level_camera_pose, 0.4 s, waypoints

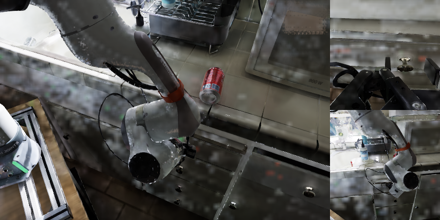R 51 714 474, 28 70 65, 92 0 -39, 55. Camera 585, 0 75 66, 100 0 0
R513679369528570565592500461055

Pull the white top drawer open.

R515692370528570565592500460055
